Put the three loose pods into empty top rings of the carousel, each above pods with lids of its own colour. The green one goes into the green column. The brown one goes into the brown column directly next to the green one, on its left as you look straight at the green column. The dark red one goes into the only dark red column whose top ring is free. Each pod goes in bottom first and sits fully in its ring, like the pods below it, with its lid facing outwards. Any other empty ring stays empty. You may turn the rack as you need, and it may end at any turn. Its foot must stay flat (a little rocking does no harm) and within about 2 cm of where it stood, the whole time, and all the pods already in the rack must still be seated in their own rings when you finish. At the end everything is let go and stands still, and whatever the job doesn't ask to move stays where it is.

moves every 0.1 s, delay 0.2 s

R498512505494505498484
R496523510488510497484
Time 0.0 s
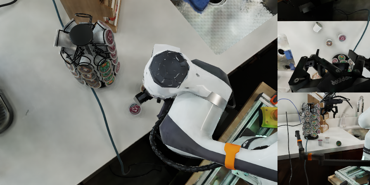C578 R515701295501599512417508444088e614601231

R493534516481515496487
R490539520477517495500
R487541521476518494500
R485541521475518493500
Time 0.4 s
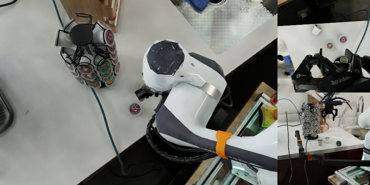C578 R516708298504600500412503452072e608600238

R484539519475518493500
R483538519475518494500
R484536518477518494500
R485533515479516495500
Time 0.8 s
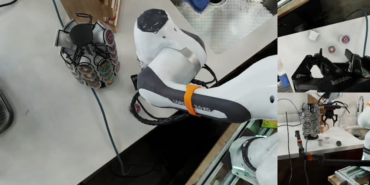C578 R513723304507596474405499470072e592601256

R487527512482514495500
R488522506485511496500
R490516503489509497500
R492511500491507498500
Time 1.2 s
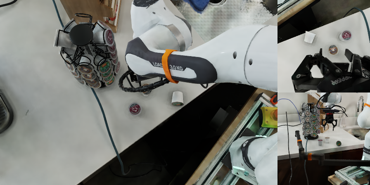C578 R512732308507591459402499481072e584605267

R494507499493506498500
R495505498493506498500
R496504499494506498500
R496504499494506498500
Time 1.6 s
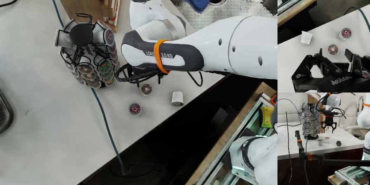C578 R511737308506588453401499485072e580608273

R497505499494505498500
R497503500495505499500
R497500500496504499500
R497497500497503499500
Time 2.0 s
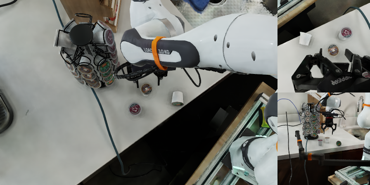C578 R510739307506586450401500488072e578610275

R497495500497503499500
R497495500497503499500
R497495500497503499500
R498496500
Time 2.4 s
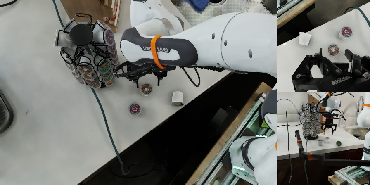C578 R510739307505585448401500490072e578610276

R498498501
hold
hold
hold
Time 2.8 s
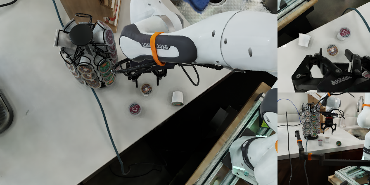C578 R509738308505584447400500492072e577611277

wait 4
R500507497
R500512495
R500517494
R499516494
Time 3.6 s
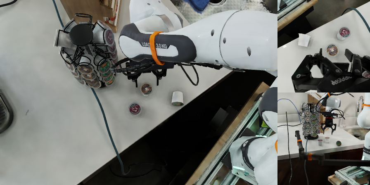C578 R510739307505584446400501492072e577611277

R498516495
R498515495502499502500
R497514495503499502500
R498514494503499502500
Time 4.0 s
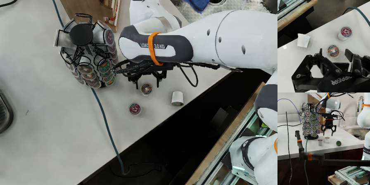C578 R510743306506583445400502492072e576612279

R498514494503499502500
R498514494503499502500
R499512495502499502500
R499509496502498502500
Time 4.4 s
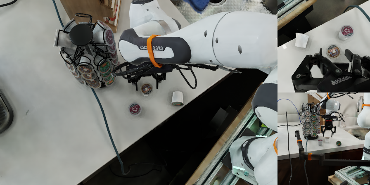C578 R510745306505583445400502493072e575613279

R499507497502498502500
R498506497503498502500
R498505498503498502500
R498505498503498502500
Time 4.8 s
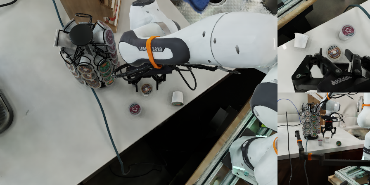C578 R510746305506583445400502493072e574613280

R499504497502498502500
R501502497
R502500499
R502499500
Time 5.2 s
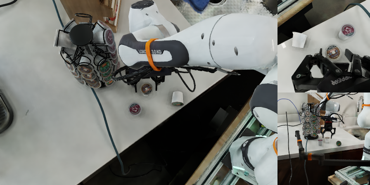C578 R509748304505584447400501491072e574613279

R501497501
R501497500
R501497500
R501497500
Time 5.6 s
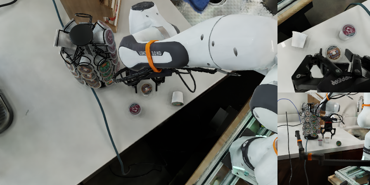C578 R509748304505585447400500491072e574613279

R501497500
R501498500
hold
hold
hold
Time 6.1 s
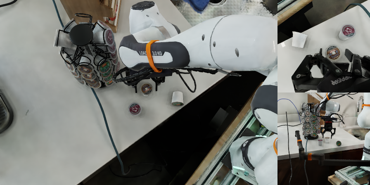C578 R509747304505585447400500491072e574613279

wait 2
R501500501500500500460
R500500500500500500460
R500500500500500500460
R500500500500500500460
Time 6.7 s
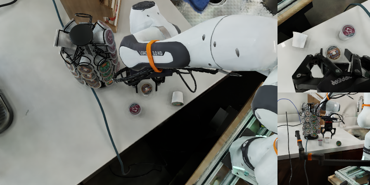C578 R509747304505585447400500491056e574613279

R500500500500500500460
R500500500500500500460
R500500500500500500460
R500500500500500500460
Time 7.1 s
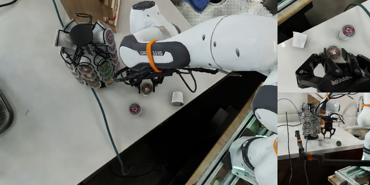C578 R509747304505585447400500491050e575613279

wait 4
R500484504504501500490
R499468508509501500490
R494446505516502500490
R490431501523502499490
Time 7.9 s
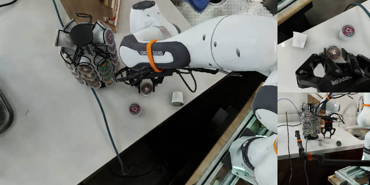C578 R508744306503586449400499491050e577610274

R483426487528502498490
R476428475531503498490
R470434469531503499490
R468439470531504499490
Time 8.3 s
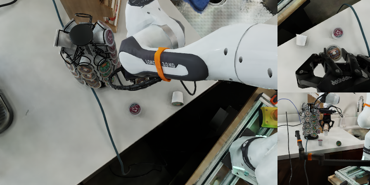C578 R502725305502594467400500493050e585604264

R465442476531504500490
R462442482531504500490
R457442488530504500490
R451440491529504501490
